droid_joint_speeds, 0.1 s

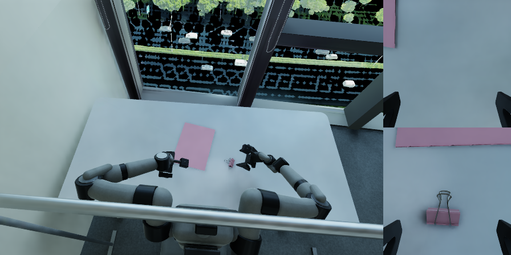R joints -33 72 -54 -98 32 -8 -45, 420 -213 96, 20 72 -67, 97 -24 3, 89. L joints -55 74 -74 -142 -6 59 -58, 299 182 153, -1 0 -100, -100 -1 1, 89. Camera -108 45 1259, 52 2 -85, 8 -100 2

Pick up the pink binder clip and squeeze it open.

[-0.09, -0.02, -0.17, 0.04, 0.00, 0.11, 0.01, 0.01, 0.00, 0.00, 0.00, 0.00, 0.00, 0.00, 0.00, 0.01]
